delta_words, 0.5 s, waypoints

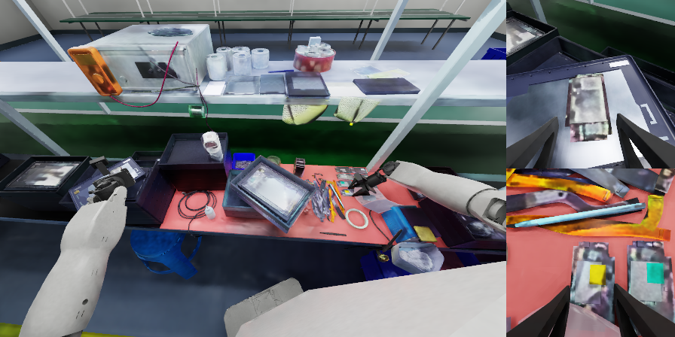R 534 775 456, -57 82 -7, -4 6 100, 45. L -573 536 387, -58 49 64, 77 8 63, 62. Base. Head -18 50. Camera 788, -1 78 63, 100 1 0

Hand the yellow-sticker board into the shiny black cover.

R left 12 up 10 near 14 tipnear 2 ccw 2 tipright 1 close 13 L right 11 up 17 near 2 cw 1 open 1
